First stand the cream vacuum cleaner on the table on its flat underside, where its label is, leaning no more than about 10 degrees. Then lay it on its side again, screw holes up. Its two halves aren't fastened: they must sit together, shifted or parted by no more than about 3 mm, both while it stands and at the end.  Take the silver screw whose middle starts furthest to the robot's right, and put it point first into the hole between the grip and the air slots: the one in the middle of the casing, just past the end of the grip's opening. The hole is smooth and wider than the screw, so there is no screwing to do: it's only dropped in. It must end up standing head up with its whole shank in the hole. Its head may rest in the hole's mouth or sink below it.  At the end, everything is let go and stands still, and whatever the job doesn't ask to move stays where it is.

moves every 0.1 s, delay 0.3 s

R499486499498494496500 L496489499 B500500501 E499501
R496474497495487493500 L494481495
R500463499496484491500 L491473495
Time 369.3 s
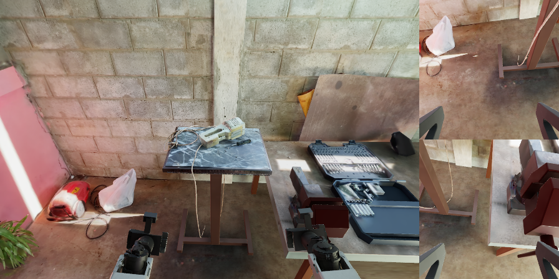C537 R586692361507561579599486502090e580661210 L443696360493564576599516496089e449661209 E500536

R508461501497485489500 L490473494
R506465499496485489500 L492475494
R500466497495484490500 L493476493
R500464497495484490500 L492476493
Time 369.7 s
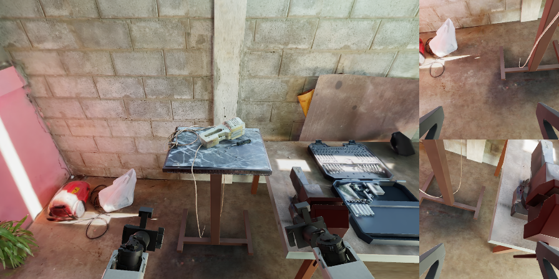C537 R583682360500566575596479518090e592659212 L440686359492564577599517496089e447661209 E500536

R503462499495483489500e551456518 L491477493
R504460498494483489500 L492474493
R505456499495485490500 L491472492
R502457499495486490500 L491470493
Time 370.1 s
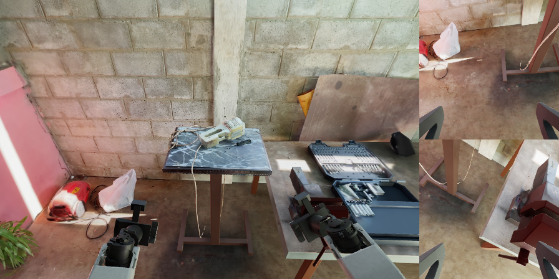C537 R582670358492571570587471540090e611652217 L437676358492563577599517496089e443660209 E500536

R495461498495485491500e507488522 L492470494
R488464495493482492500 L492474494
R499460499495484491500 L493474495
R511457503497486489500 L491472495
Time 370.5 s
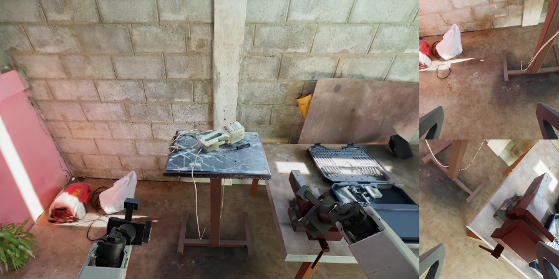C536 R584654361490577562572462559090e619640227 L433663360492564577599517496089e440652212 E500536

R508457501496485489500e530460527 L491471494
R503459498495484490500e525469530 L490469493e391456501
R499460499495485491500e524474534 L489470493e380457504
R500463499495484490500e527474536 L489468492e376455507
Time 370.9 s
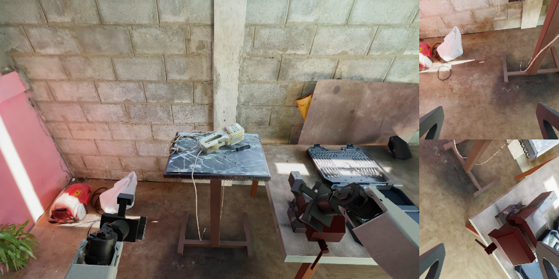C535 R580644358485584553551461576090e630632236 L429657357493563577599516496089e434652210 E500536

R505462501496484489500e524469534 L484461490497500502500e382448509
R505474502498490493500e515477521 L485462490497500502500e402449508
R505487503499496497500e508488510 L489467490497501502500e422455506
R503501500 L491478491497500502500e441464505
